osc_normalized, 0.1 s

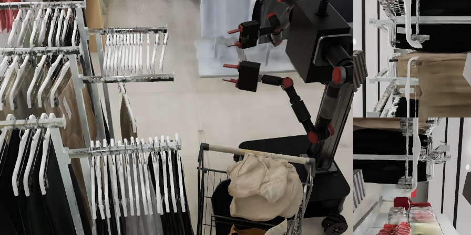R 428 -197 1167, 97 22 -1, 0 1 100, 70. L 520 95 1162, 90 -44 -1, -1 0 -100, 70. Base. Head 0 -11. Camera 1020 1774 2384, -12 -75 -66, -99 15 0

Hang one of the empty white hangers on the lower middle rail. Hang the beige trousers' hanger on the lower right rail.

[-0.001, 0.002, 0.042, 0.000, 0.000, 0.000, -1.00, 0.000, 0.000, 0.043, 0.000, 0.000, 0.000, -1.00, 0.000, 0.000, 0.000, 0.000, 0.000]
